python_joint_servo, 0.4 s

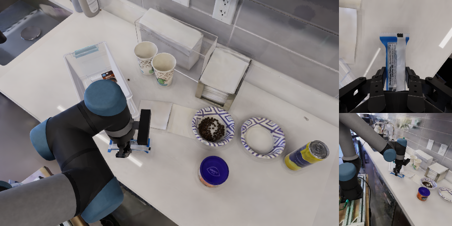R joints -194 -94 134 -130 -90 39, 390 38 66, 0 0 -100, -80 -60 0, 34. Camera 302 -206 725, 35 29 -89, 65 -76 0
arm.servo_j([-3.393, -1.647, 2.341, -2.262, -1.570, 0.672])
arm.gripper.move(0.034)

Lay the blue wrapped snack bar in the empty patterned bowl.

arm.servo_j([-3.555, -1.427, 2.003, -2.145, -1.570, 0.508])
arm.gripper.move(0.000)
